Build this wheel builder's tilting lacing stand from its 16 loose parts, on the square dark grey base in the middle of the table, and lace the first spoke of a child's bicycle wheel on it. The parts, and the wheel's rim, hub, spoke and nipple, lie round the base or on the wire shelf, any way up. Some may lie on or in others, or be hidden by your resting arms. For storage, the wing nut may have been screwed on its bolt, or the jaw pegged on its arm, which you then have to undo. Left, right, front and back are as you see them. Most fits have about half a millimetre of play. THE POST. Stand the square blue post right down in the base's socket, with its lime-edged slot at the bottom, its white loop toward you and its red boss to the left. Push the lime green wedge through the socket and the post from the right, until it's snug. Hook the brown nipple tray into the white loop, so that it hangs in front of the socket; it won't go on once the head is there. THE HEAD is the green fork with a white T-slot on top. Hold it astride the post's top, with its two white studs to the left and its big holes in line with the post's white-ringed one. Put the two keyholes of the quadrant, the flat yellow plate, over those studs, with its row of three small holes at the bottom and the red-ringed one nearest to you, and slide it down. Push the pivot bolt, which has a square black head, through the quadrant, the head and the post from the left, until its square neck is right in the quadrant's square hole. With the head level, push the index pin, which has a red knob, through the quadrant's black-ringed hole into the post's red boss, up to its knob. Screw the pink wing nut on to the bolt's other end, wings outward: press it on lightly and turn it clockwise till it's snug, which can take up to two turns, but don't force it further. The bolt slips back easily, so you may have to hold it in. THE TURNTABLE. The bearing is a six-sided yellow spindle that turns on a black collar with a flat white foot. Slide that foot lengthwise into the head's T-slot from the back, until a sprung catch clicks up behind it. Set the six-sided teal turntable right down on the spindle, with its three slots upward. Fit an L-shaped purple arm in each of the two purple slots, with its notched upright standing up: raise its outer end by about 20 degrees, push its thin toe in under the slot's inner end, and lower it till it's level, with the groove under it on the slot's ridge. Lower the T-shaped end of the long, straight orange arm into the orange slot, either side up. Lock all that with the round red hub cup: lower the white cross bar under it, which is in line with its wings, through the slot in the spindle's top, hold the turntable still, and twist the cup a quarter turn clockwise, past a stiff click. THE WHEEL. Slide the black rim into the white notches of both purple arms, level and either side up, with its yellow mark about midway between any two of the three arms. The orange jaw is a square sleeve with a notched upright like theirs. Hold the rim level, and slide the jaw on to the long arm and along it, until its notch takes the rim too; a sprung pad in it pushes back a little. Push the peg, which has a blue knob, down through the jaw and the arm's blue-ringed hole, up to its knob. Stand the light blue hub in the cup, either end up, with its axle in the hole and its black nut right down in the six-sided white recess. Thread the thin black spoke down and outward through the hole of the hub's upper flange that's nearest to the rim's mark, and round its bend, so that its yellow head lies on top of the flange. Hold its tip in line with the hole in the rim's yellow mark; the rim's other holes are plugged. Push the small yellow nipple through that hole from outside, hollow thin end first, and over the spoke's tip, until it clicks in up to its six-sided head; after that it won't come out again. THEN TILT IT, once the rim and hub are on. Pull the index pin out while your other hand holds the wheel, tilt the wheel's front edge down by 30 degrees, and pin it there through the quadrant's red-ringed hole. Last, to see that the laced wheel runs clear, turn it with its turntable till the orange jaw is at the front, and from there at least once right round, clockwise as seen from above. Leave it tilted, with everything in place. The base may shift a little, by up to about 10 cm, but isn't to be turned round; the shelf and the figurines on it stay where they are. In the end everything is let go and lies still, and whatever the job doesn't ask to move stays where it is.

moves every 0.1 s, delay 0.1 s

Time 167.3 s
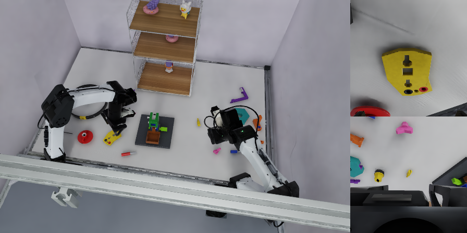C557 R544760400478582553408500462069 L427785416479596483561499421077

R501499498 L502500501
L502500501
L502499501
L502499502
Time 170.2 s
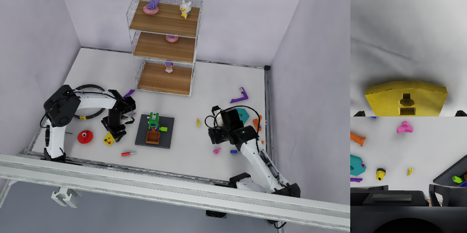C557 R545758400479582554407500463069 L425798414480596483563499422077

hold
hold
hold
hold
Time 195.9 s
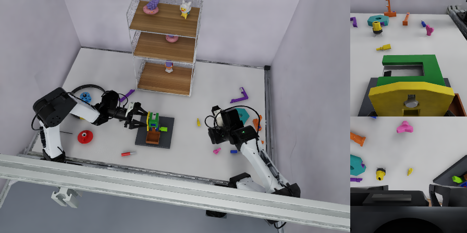C557 R545758400479582554407500463069 L470774422596527489488500401056

L501508498
L500510498
L500511498
L500510498
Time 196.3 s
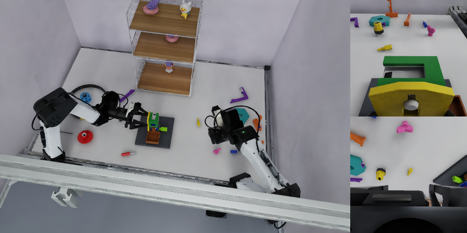C557 R545758400479582554407500463069 L470774423596527490489501401056

L499508499
L499504499
L499504499
L499504499
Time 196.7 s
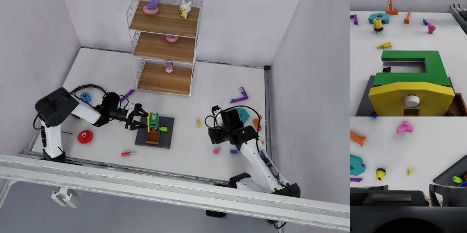C557 R545758400479582554407500463069 L470776422596527490490500401056

L499503499
L499503499
L499503500
L500503500
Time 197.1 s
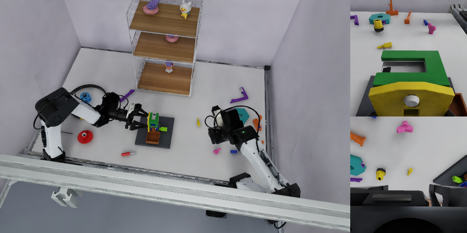C557 R545758400479582554407500463069 L470776422596527491490500400056

L500503499
L499503499
L499503500
L499503500
L499503499
L500503499
L500503499
L499503500
L499503500
L499503500
L500503499
R501500500500501501500 L499504498499501502518
R501501500 L498506498499501502518
R501504499496507504500 L484506503498498504517
R501508499492512506500 L472498509500495504500
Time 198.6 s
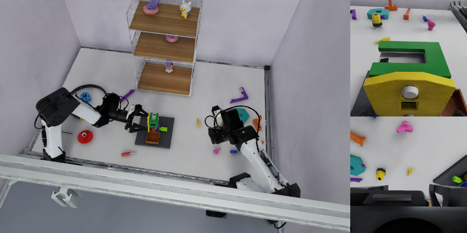C557 R545758400479582554407500463069 L469779421595530489490496401072

R502510499491514506500 L469487513503494502500
R502511498489516507500 L466477521507490501500
R503511497489517507500 L467474524509488501500
R503508497490517507500 L469479523509488502500
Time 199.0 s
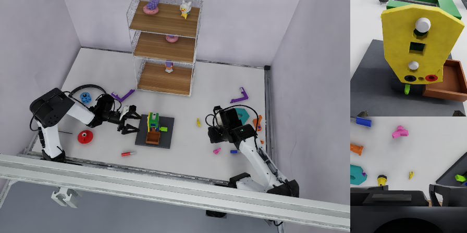C557 R545761400480584550404493474069 L459783423592539495499489401073

R504507498490518507470 L465486523508486504500
R504507498490519507470 L462489522507485505500
R504506499491517506481 L467489519507487504500
R504505499491518506500 L466489518508487505500
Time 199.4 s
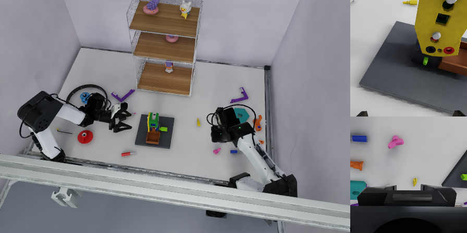C557 R545765399483588544402486489040 L447784427588546508515489402073

R504504499491519506500 L465490517508487505500
R504502500492518505500 L467491514508488505500
R504503500492519505500 L464492513508487505469
R504504499491520505500 L463493512508487506469
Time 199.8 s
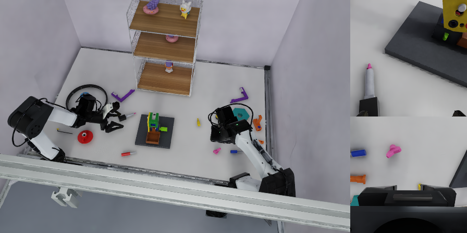C557 R545768399485591538402482504040 L435786429582553520529491405067

R505503499492518504500 L469492511508489504480
R505504498491520504500 L483486512508494501500
R506505498491522504500 L497481511509498498500
R506507497489524504500 L503480511509500497500
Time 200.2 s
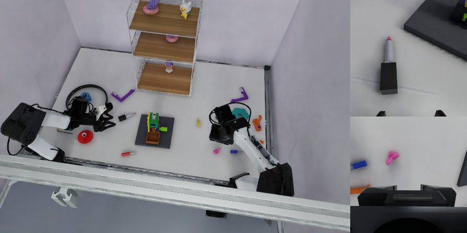C557 R545770398487594533404479521040 L426789430576559528539492408042

R507508496488526504500 L504479512510501496500
R507507496488527504500 L503479513511500496500
R507507496488527503500 L503478515511499497500
R507507495489527503500 L496489518510495500500
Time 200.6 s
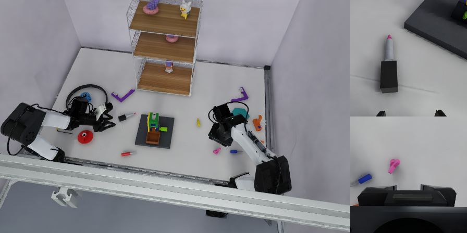C557 R546773398490596525412480542040 L426789430576559528540492408042

R506507494489527502500 L490498520509491503500
R506504495491521501500 L491498518509491502500
R506504495491522501500 L495494515508494500500
R506505495491523500500 L501486514509498497500
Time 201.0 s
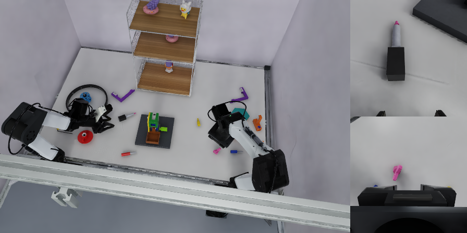C557 R547776397493598518423483561040 L423793430571564531545494411042

R507506494490525500500 L504480516509499495500
R507507494489526499500 L505480515509500495500
R507508494489526499500 L505480515509500495500
R507509495490526499500 L505480515509500495500
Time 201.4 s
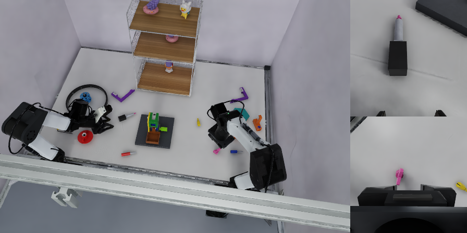C557 R547779396495599512437488576040 L422794430570564532546495411042

R507510494491521498500 L505480515509500495500
R507510494493516498500 L505480515509500495500
R506509494494512498500 L505481514509500495500
R506509494495509498500 L505483511508500496500
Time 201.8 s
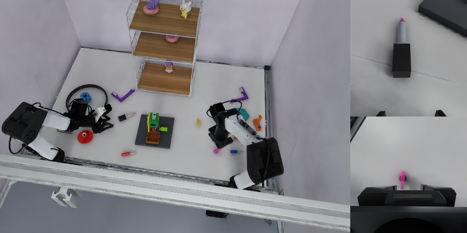C557 R548782396497600506450494587040 L422793431570563534546496411042

R506511494495508498500 L505486508506501497500
R506513493495507498500 L504489505504501498500
R507513492495507498500 L503494502
R507511491495506498500 L502496501
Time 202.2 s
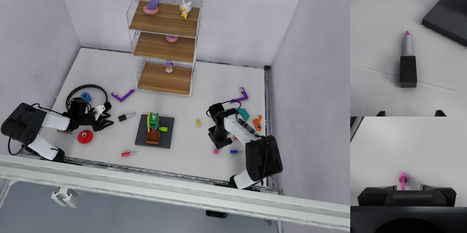C557 R548784396498600504455495589040 L423790433571559537546500411042

R507508492496505498500 L502498500
R506506493496504498500
R506506492496503498500
R506506492496503498500
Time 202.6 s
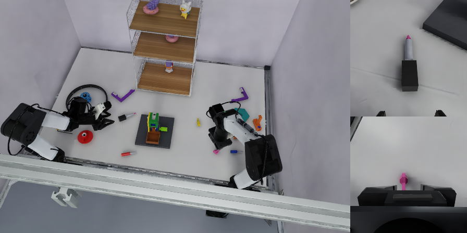C557 R548785396498600504457496590040 L424789434572558538546500411042

R506505492496503498500 L500502498
R506505493496502498500 L500502498
R505503494497502498500 L500502499
R504502495 L500502499
